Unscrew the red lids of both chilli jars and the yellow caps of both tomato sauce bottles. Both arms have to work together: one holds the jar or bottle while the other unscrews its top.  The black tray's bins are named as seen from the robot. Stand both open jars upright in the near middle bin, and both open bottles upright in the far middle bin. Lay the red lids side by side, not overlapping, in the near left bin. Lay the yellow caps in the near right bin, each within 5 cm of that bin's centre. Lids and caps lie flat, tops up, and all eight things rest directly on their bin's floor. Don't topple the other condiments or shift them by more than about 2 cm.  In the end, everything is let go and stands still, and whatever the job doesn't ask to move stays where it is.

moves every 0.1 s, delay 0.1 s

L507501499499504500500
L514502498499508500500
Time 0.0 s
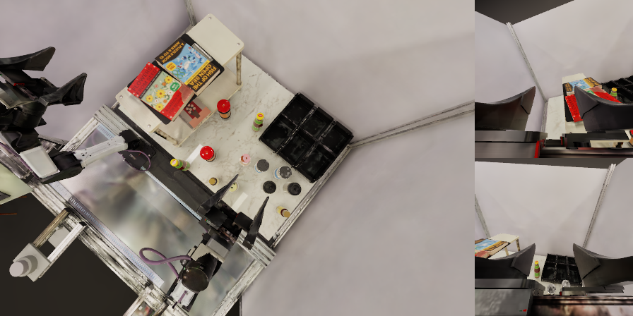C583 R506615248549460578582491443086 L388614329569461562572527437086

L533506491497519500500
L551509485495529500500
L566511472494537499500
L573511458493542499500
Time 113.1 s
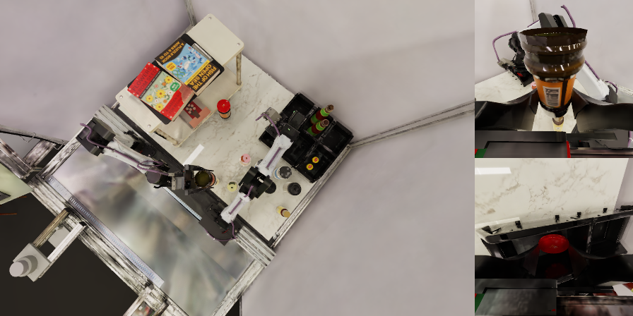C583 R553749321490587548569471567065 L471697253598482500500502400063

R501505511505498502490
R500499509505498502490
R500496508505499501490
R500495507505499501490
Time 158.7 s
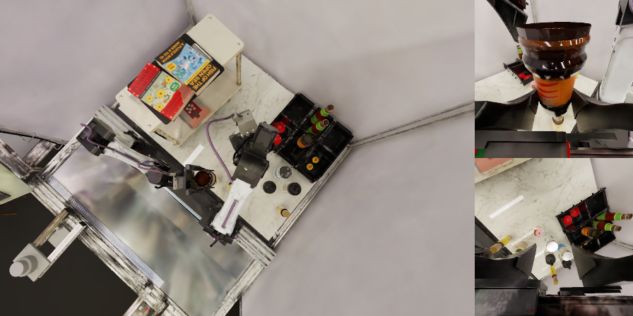C583 R508677285498582557595483527081 L472698254599483501501501400063

R445449453512536516500
R442455448513525514500
R440460446514514512500
R442476448511496508500
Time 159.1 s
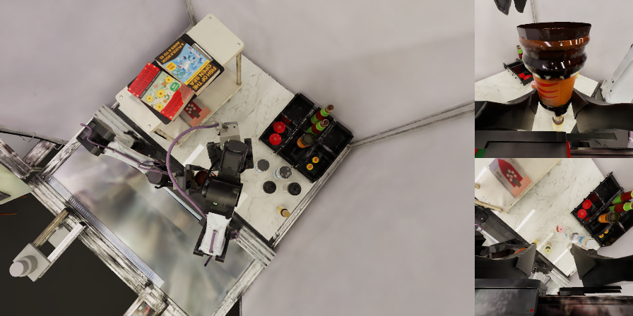C583 R487663271499575566600496507081 L472698254599483501501501400063

R444493451506483505500
R453505463502478501500
R459507473501476500500
R471505485501481499500
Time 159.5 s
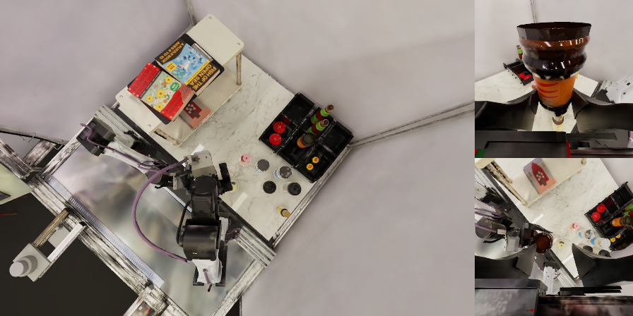C583 R472661257484571568597499523081 L472698254599483501501501400063

R480504492501486499500
R490501498502493499500
R495500500502496499500
R499499502
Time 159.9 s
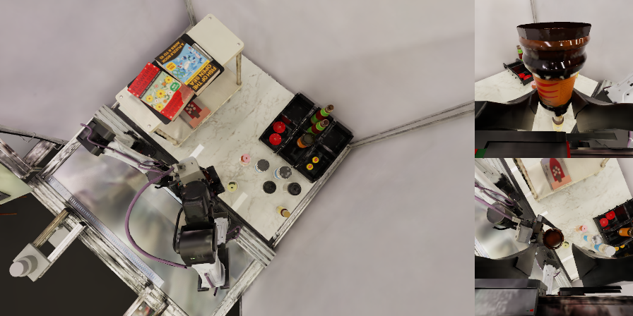C583 R465662253475572565593499537081 L472698254599483501501501400063

R500498502
R500498502
R500498502
R500498502
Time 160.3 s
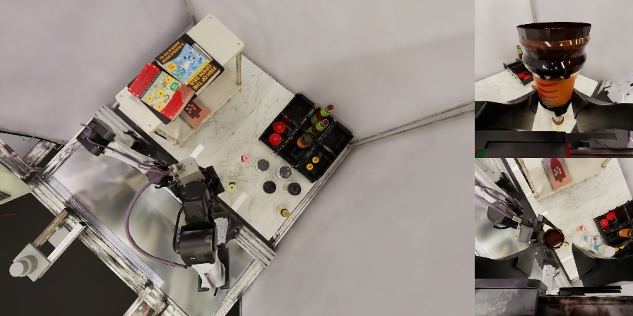C583 R465662253474572564592499538081 L472698254599483501501501400063

R500498503
R500498504
R500498505
R500498504
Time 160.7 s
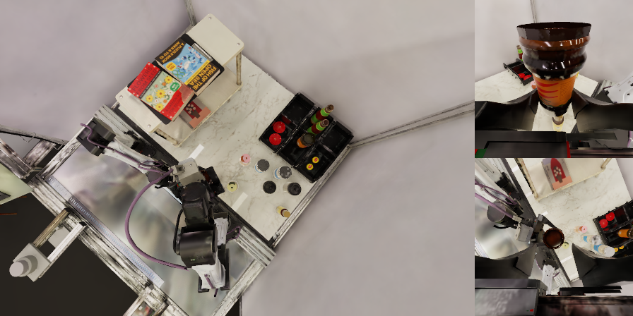C583 R465662253474571565592498538081 L472698254599483501501501400063

R500499502
hold
hold
hold
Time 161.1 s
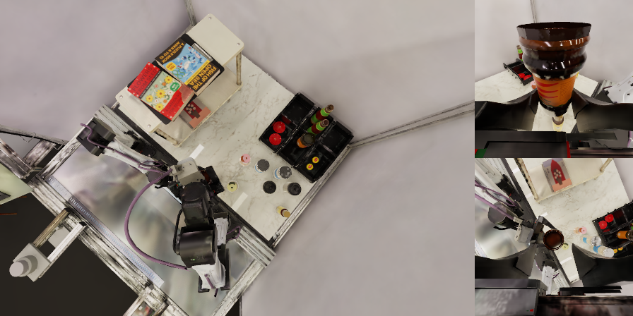C583 R465662253474571566592498539081 L472698254599483501501501400063

hold
R500510502495500499500
R499519505491499499500
R498531506489499498500
R498538506490499498500
R498539506494499499500
R499532505
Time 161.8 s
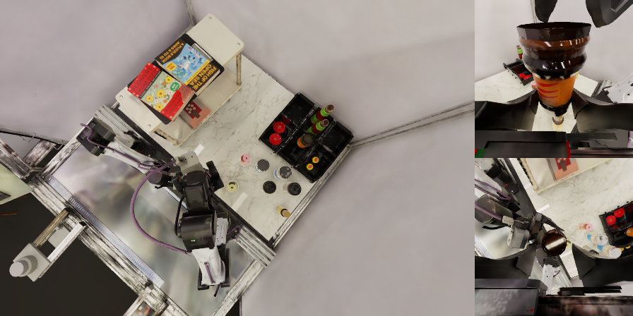C583 R464675255474580554592502540081 L472698254599483501501501400063

R499520504504500500500
R499513505505500500500
R499505506505500500500
R500502505
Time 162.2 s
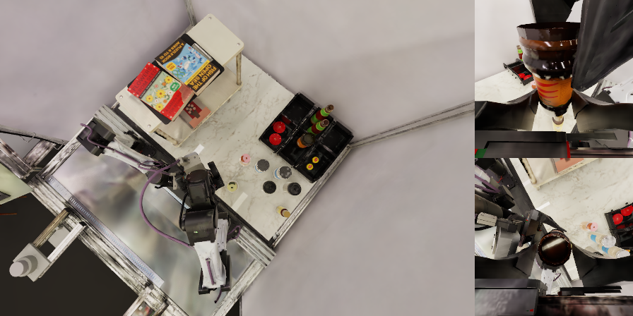C583 R464681255474579555591502541081 L472698254599483501501501400063

R501499503502501500463
R501498501501501500463
R501499500501501500474
R501499499500501500478
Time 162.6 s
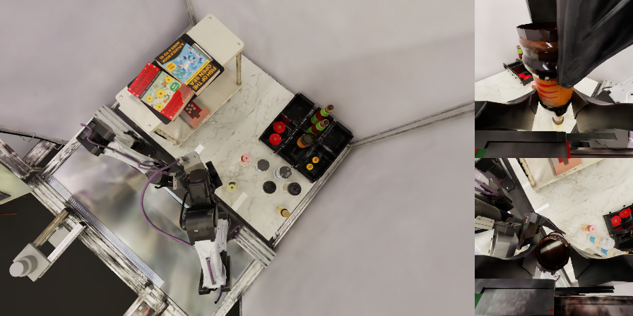C583 R464681256474578557591501541067 L472698254599483501501501400063

R501499499500500500478
R500499499500500500478
R500495499 L500503500500500501524
R501492499 L500507500500500500524
R503484499500503500490 L500511500500500501521
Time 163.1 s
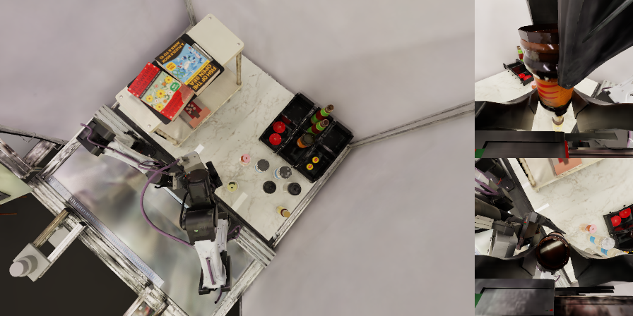C583 R464682255475580555592501540067 L472695254598478501501498400084

R505473503504505501490 L501526499504500506500
R517465506508515501490 L502535498507500509500
R528466506509524501490 L503540497508500512500
R547470506508536501490 L503543497509500513500
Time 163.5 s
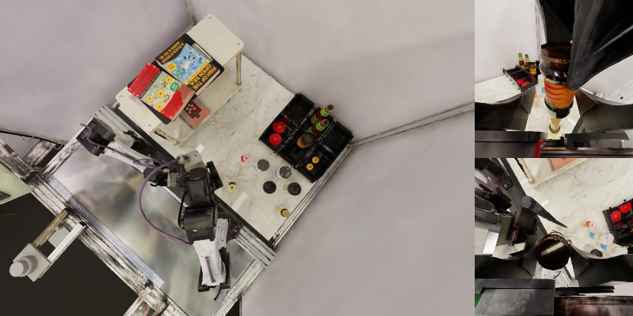C583 R467677255480580556595501533067 L471690254596471503501492400086

R561473508508543501490 L504546497510500515500
R576478515509542500490 L504547497511500515500
R584482521510538499490 L504547497511500515500
R588485526510531497490 L504545497510500515500
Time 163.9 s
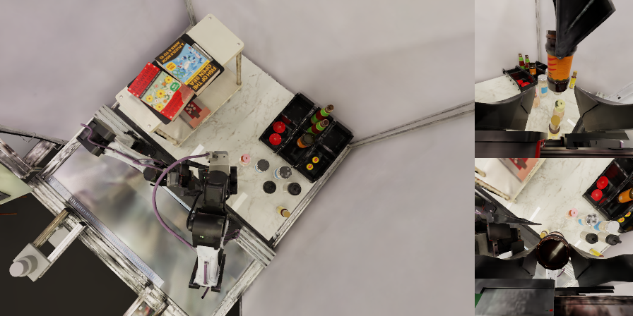C583 R488675256507580560599501487067 L471692254596472503501493400086

R588484533512524495490 L504537497509500513500
R587481538515519494490 L503525498507500510500
R588478540516518492490 L502517499505500507500
R589476539517518491490 L501512499504500505500
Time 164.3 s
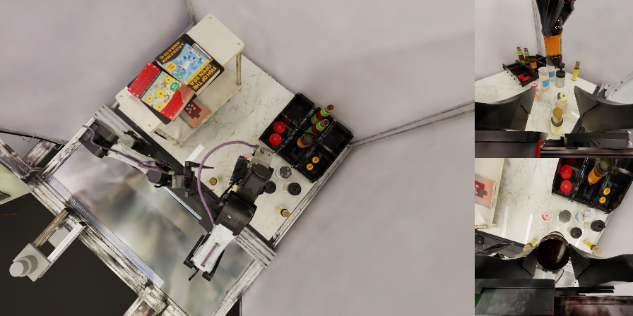C583 R516678261524581554591501458067 L472699254598480501501499400086

R591474539516519489490 L500508500502500503500
R593476539516520489490 L500504500
R595477538515521489490
R589486541514519489490
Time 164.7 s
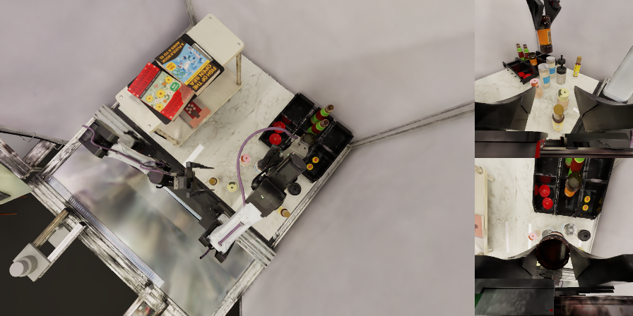C583 R541680271535578551581502442067 L472701254599483501501502400086

R584493543512517489490
R566498541511512490490
R553497539510508490490
R539488529511506490490
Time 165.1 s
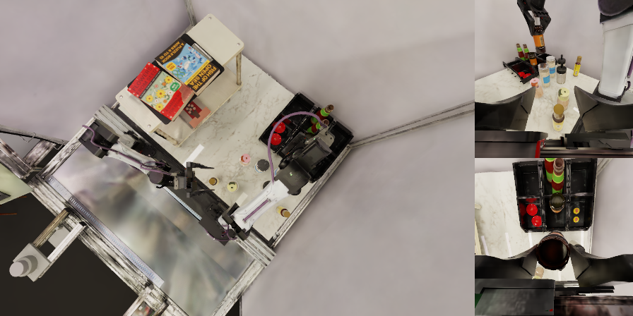C583 R561691282540579546574502432067 L472702254599483501501502400086

R529478522511504489490
R521468516511503488490
R516462512511502488490
R514462510511502488490
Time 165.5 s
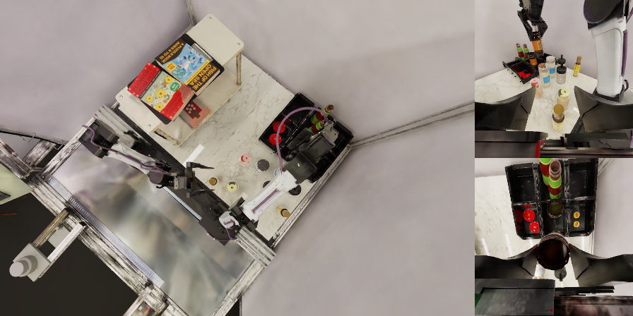C583 R565694285542579545572502431067 L472702254599483501501501400086

R513465508510502489490
R512468508510502490490
R512468507510502490490
R511469507509502491490
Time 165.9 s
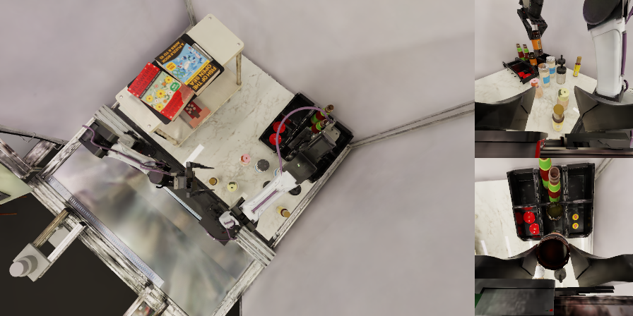C583 R566693286543577546572501431067 L472701254599483501501501400086

R508473506508501492490
R505479504506501494490
R502490502503500497490
R499495498
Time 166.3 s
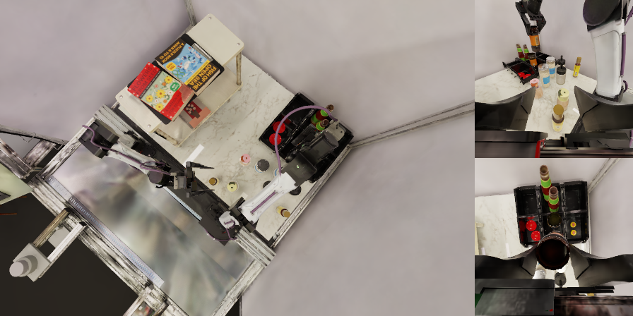C583 R569687289549570551571501430067 L472701254598483501501501400086

R497497497
R497497497
R497497497
R498497497
R498499498
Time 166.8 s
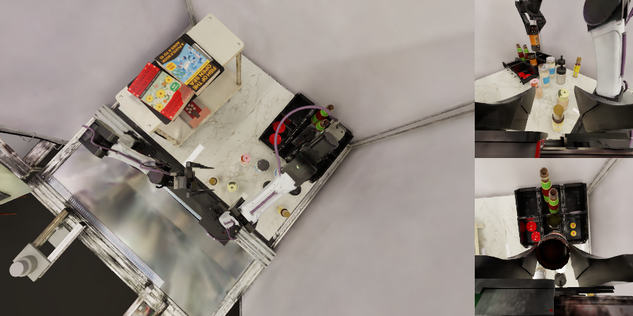C583 R569686288550570552571501430067 L472701254598483501501501400086

R498501499
R499503499
R499504499
R499504499
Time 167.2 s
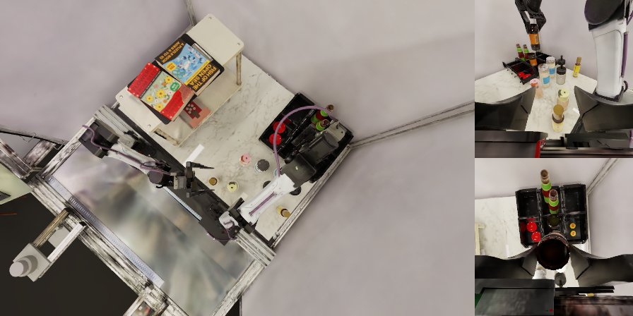C583 R569685288550569552571501430067 L472701254598483501501501400086

R499504499
R499504499
R499504499
R499503499
R500502500
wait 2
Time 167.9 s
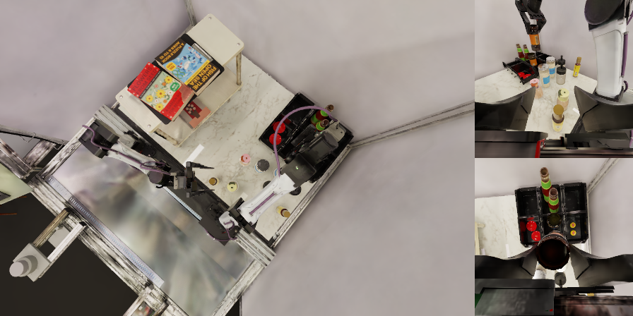C583 R568686288549570551571501430067 L472701254598483501501501400086

hold
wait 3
R504504504501500498490
R507508507502500497490
R509529509501500498490
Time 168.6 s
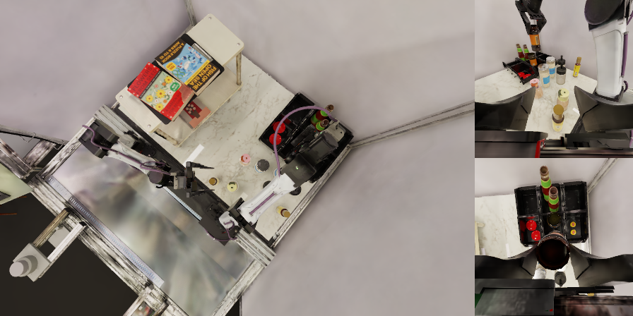C583 R569687288549570551571501430067 L472701254598483501501501400086

R510545510500500499490
R509557510499500500490
R510560510499500500490
R510553510500500499490
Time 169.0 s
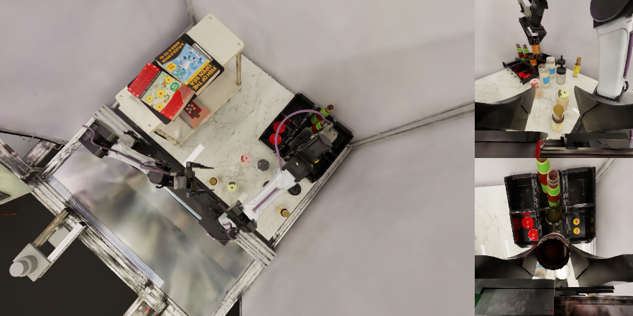C583 R569703289546575548571502430067 L472701254598483501501501400086

R510547510500500498490
R510535509501500496490
R509531509502500496490
R507529507501500497490
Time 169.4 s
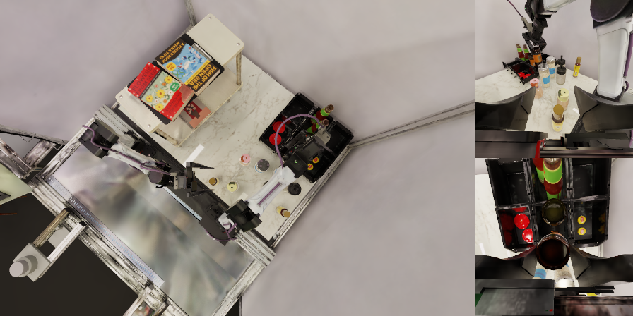C583 R570718290545576547571502430067 L472701254598483501501501400086

R505528505
R504525503
R503526503
R500526500498500500490
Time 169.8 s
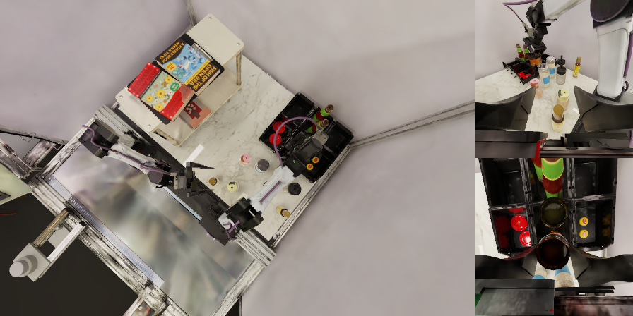C583 R571724290545575548571502430067 L472701254598483501501501400086

R499525499
R499520499
R500517499
R500513499
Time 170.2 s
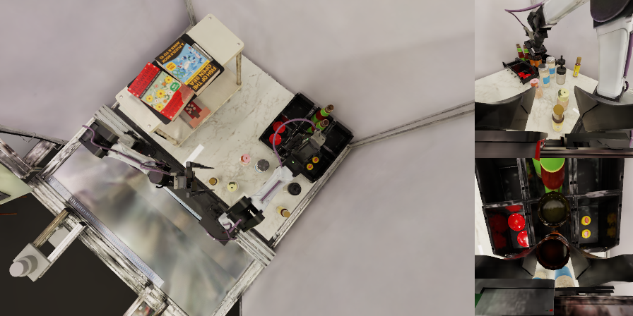C583 R570727290545576548571502430067 L472701254598483501501501400086

R500511500
R500512500
R500512499
R499511499
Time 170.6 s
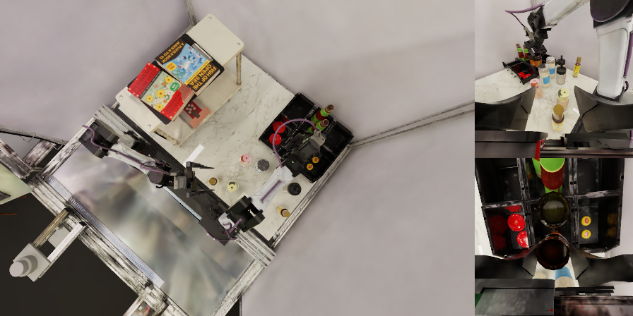C583 R570728290546575548571502430067 L472701254598483501501501400086

R499509499
R500506500
R500505500
R500504500
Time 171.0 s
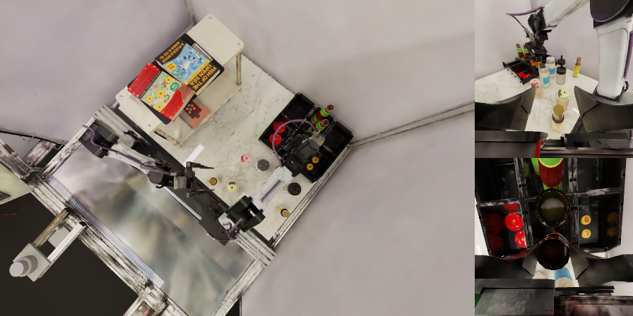C583 R571729290546575547571501429067 L472701254598483501501501400086

R500504500
R500504500
R500504500
R499503500
hold
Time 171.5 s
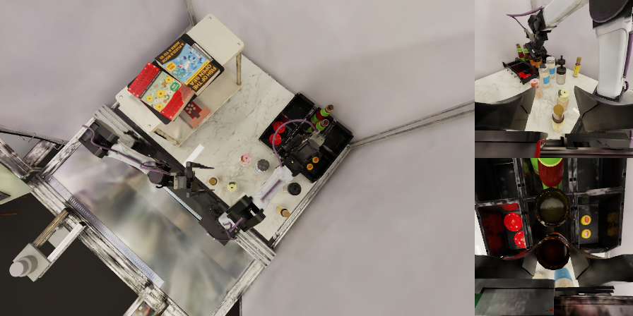C583 R571730290546576547571501429067 L472701254598483501501501400086

hold
hold
R499500500499500501517
R499500500499500501517
